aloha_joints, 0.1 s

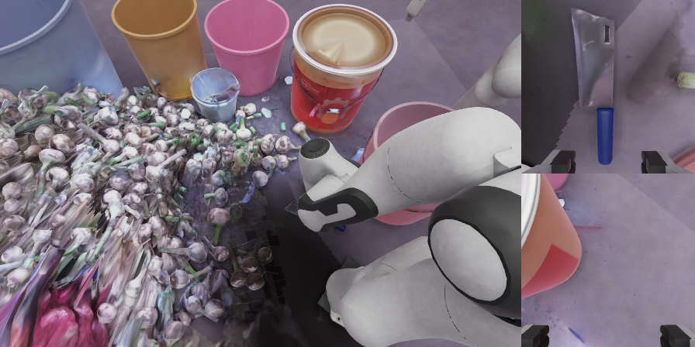R joints 0 -44 1 -156 -1 118 44, 337 -376 357, 11 -2 -99, 4 -100 3, 78. L joints -17 -8 -17 -171 -24 146 25, 209 233 95, -32 -2 -95, 16 -99 -3, 46. Camera 189 563 900, 28 -33 -90, -77 -63 -1
[-0.290, -0.140, -0.295, -2.982, -0.423, 2.543, 0.429, 0.59, 0.006, -0.767, 0.019, -2.724, -0.014, 2.066, 0.772, 1.00]

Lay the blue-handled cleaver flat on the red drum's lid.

[-0.286, 0.018, -0.286, -2.934, -0.448, 2.613, 0.484, 0.61, 0.006, -0.767, 0.019, -2.724, -0.014, 2.066, 0.772, 1.00]
